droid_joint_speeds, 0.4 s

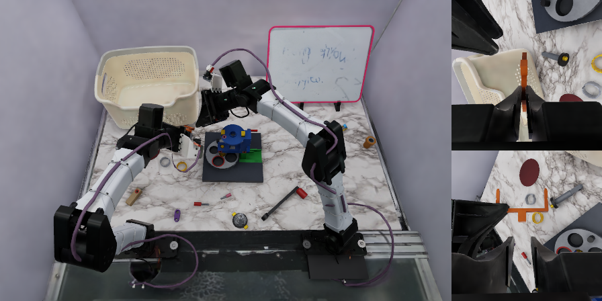R joints 40 125 117 -37 -35 23, 359 123 198, 9 81 -58, 55 -52 -65, 25. L joints -15 69 50 -26 22 91, 337 195 179, 55 -51 -66, -68 19 -71, 8. Camera -168 55 940, 49 -1 -87, -1 -100 1

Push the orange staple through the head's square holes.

[-0.13, -0.32, -0.59, 0.55, -0.30, -0.32, 0.72, 0.00, 0.00, 0.00, 0.00, 0.00, 0.00, 1.00]
